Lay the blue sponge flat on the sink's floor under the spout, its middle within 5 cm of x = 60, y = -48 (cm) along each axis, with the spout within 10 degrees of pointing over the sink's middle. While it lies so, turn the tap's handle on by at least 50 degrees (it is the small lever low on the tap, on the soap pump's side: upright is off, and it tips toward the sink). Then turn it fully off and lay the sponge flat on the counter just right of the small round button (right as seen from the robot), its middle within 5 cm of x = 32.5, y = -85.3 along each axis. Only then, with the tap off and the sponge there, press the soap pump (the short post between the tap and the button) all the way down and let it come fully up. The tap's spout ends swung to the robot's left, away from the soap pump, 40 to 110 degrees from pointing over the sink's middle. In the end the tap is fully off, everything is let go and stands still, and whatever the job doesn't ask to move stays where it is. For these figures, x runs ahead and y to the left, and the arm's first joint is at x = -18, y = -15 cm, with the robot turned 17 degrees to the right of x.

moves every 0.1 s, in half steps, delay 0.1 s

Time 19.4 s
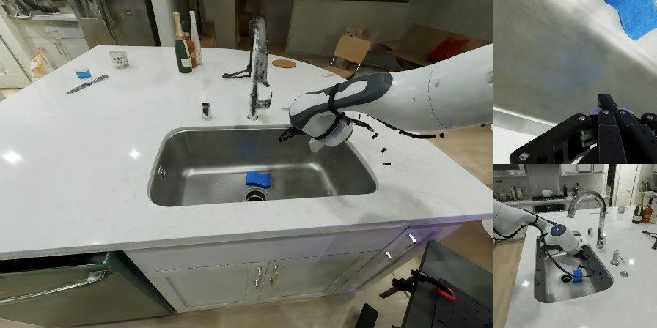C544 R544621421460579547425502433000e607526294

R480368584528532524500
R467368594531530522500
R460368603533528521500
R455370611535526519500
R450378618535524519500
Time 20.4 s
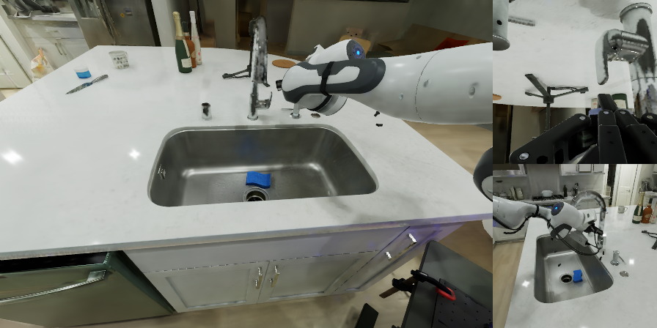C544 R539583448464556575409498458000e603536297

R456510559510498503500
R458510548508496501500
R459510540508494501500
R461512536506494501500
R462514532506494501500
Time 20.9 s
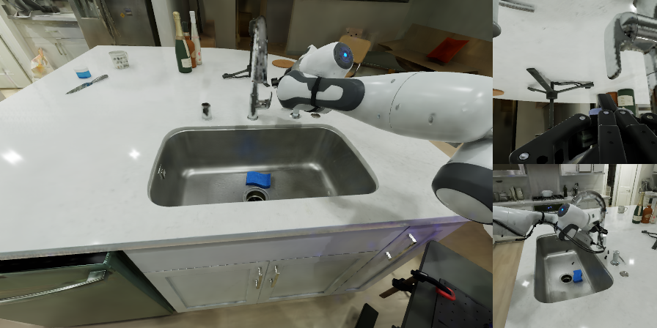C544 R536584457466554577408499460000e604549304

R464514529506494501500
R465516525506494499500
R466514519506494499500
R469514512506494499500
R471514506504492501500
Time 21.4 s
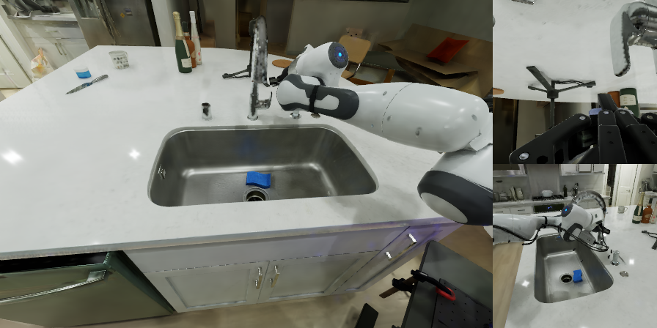C544 R535585461466554577408499460000e606556308

R470512502504492501500
R472510500504492501500
R474510500504494501500
R473504498504494501500
R469492496505494503500
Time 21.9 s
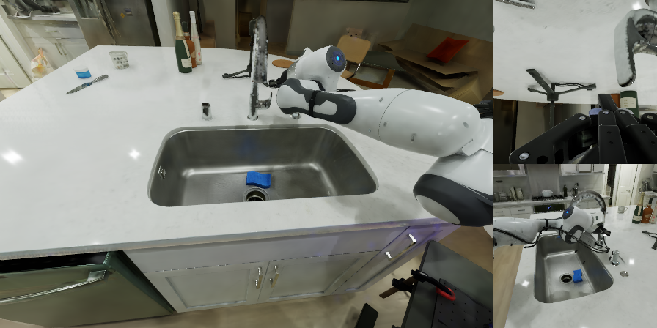C544 R535589462466554577408500460000e607559310

R467476495505494503500
R471468494505494503500
R481472495
R492484497
R500496498
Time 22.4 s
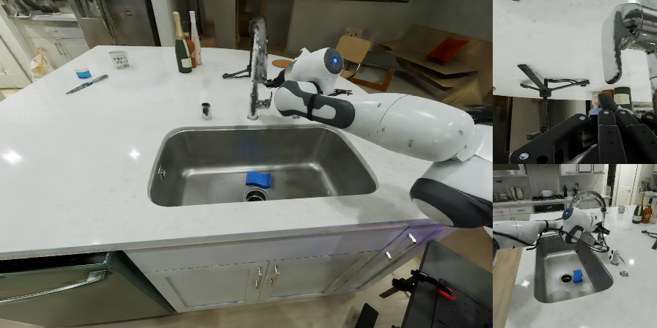C544 R531586461463551577410500457000e608562311

R504502499
R504504499
R504504497
hold
hold
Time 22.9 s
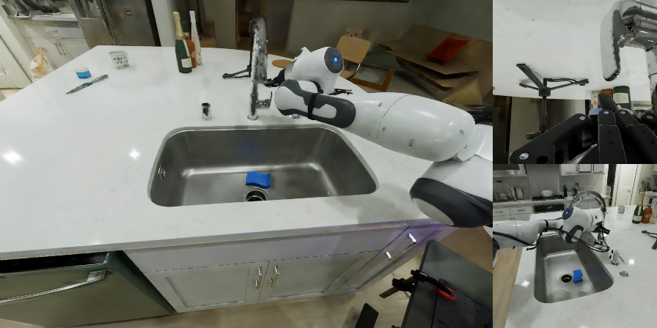C544 R531586461463552577410499457000e608562311

hold
hold
hold
hold
R500496498
R498494498
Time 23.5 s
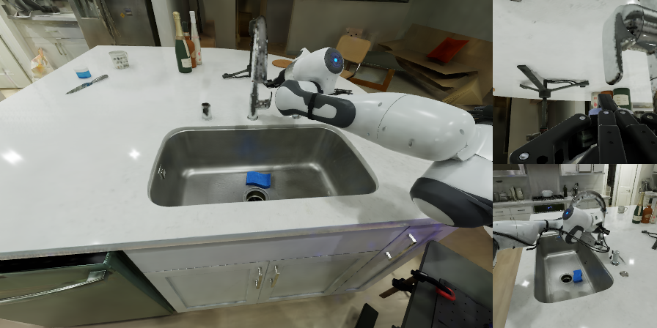C544 R532587461463552577410500457000e608562311

R498496498
hold
hold
hold
hold
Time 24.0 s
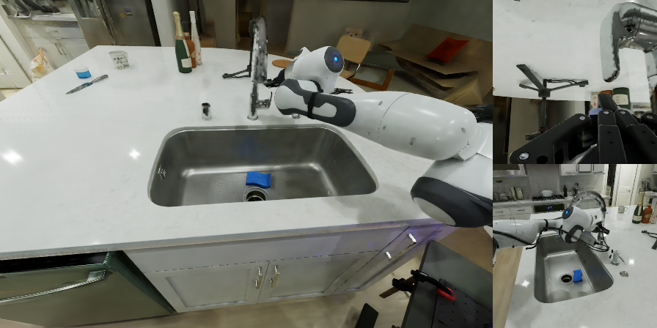C544 R531587461464552577410500457000e608561310

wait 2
R502514502
R504530501
R504544499
R504550499
R503542490
R503538477
R505542467
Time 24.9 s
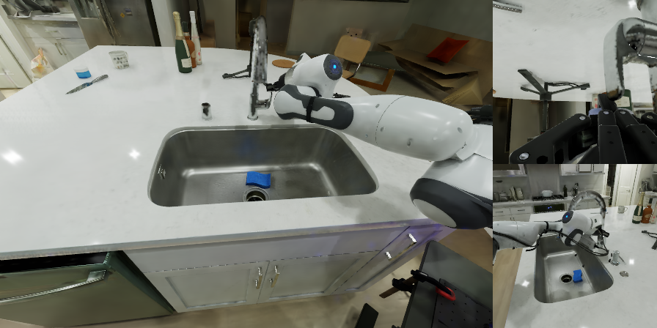C544 R532590461463550578410501457000e606560309

R506548455
R507552449492500499500
R512554446490502499500
R516554443490502499500
R520550443492502499500
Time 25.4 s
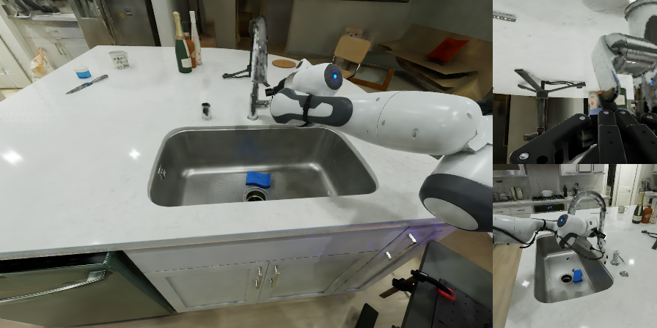C544 R531594454463550578410501457000e602553304

R524538442494502499500
R528526441494502499500
R526514458494504501500
R531506461496504501500
R534502467496506501500
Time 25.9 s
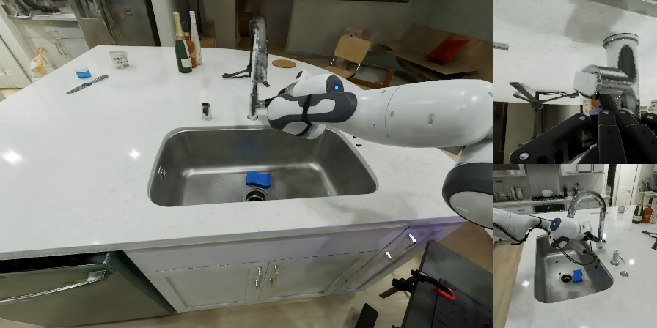C544 R530598444462552577411501455000e601544299

R536502473498506502500
R536498483498506502500
R535494487
R535490493
R536488495500506502500
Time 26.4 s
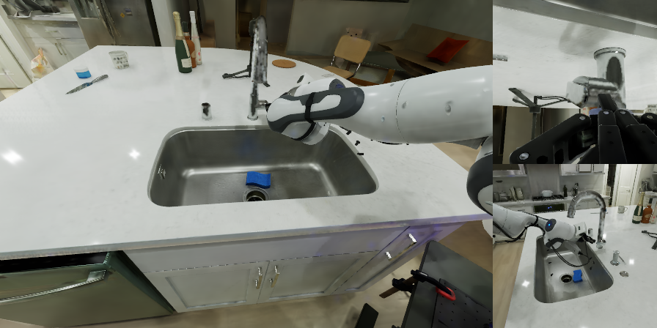C544 R531600438462553576411501455000e601538297

R534488495501506504500
R534490495501506504500
R535490501501506504500
R536490509501506504500
R536490515501508504500
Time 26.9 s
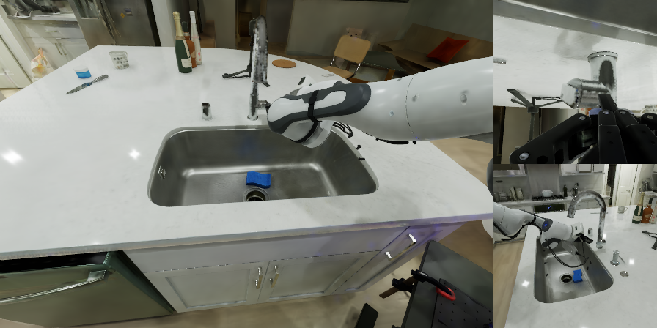C544 R530600434462553576411501454000e602535296

R537490519501508504500
R535490521502508502500
R533490521502508502500
R529492520502506502500
R520494515
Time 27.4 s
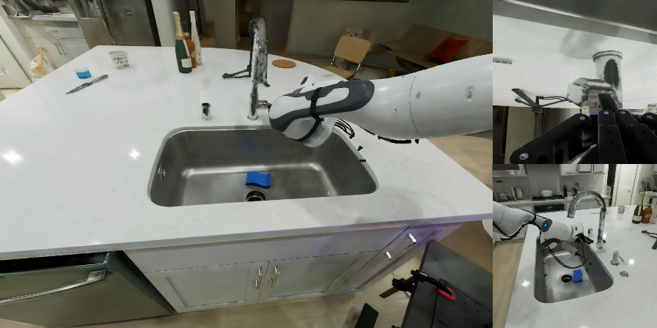C544 R534599435463552577410500457000e603534296

R509496509
hold
R494498499
R492498499
R494498499
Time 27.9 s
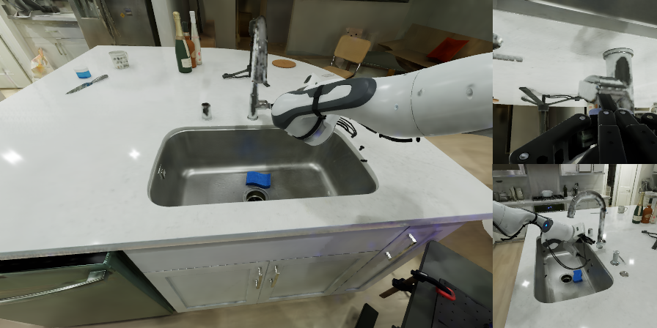C544 R536599436464552577409500458000e604534296

R494498501
R496498501
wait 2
R496516499
R497534494
R497556492
R503576495
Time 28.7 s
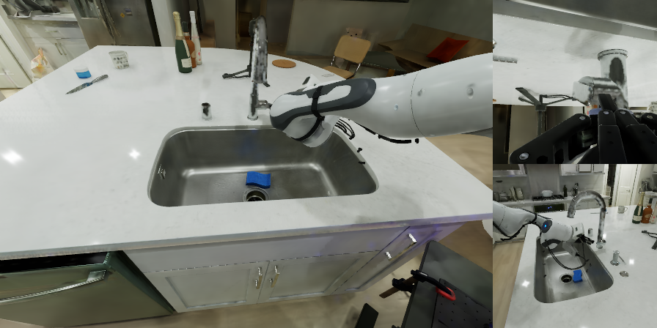C544 R533601434463552577410499457000e604535297

R508578499
R508572501
R507548505
R503528508
R499512524
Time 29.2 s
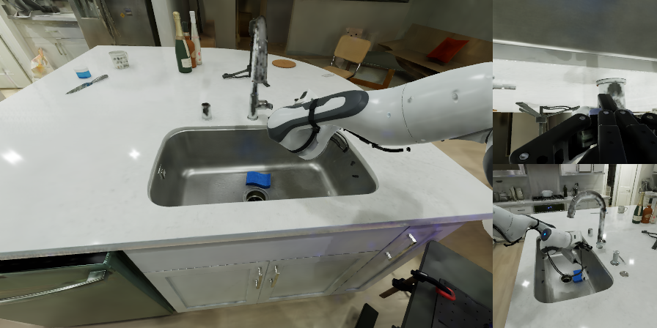C544 R534611433464552577409499458000e605538301

R496504541
R492502556
R485504563
R481500553
R480494541
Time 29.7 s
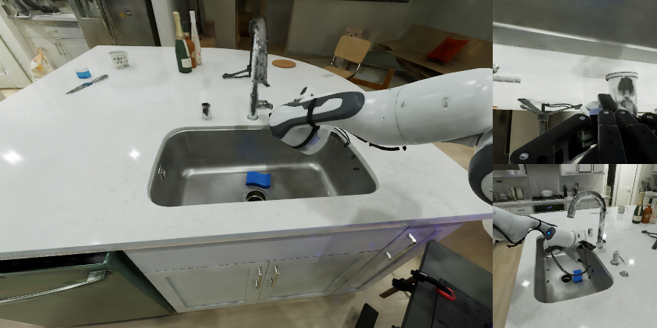C544 R535608439464552577409501457000e604541301

R479488525
R484482516
R486472516
R488468518
R491466521
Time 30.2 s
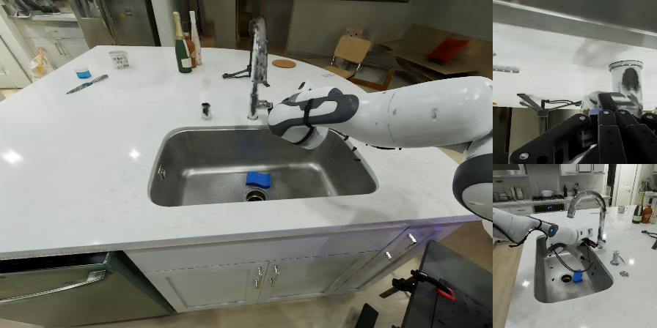C544 R534605442464552578410501457000e602544300

R493466523
R493468525
R496470527
R496474527
R496476529
